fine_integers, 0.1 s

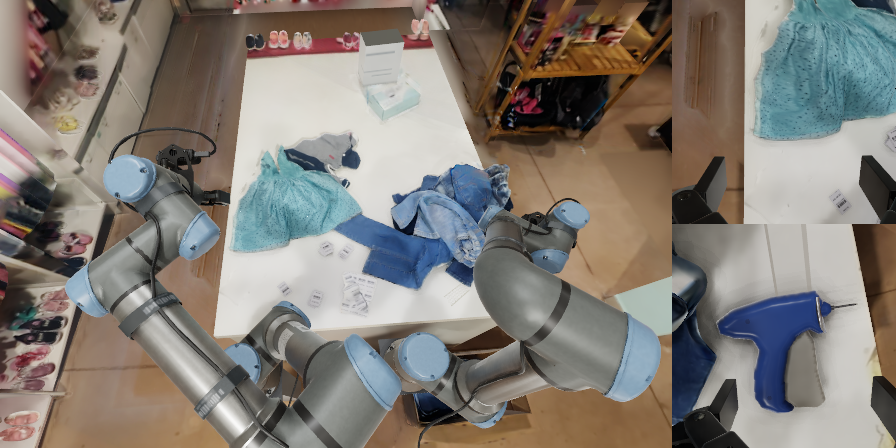R 283 -638 79, 0 0 -100, -26 -97 0, 87. L 375 293 400, 45 -3 -89, -2 -100 2, 87. Camera -100 -7 1069, 50 -3 -86, -7 -100 0
28283,-63833,7875,-31145,4108,21,8701,37548,29318,39965,30307,-214,7208,8712

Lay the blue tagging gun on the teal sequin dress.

28423,-63434,6634,-31157,4017,20,8702,37547,29319,39966,30307,-214,7208,8712
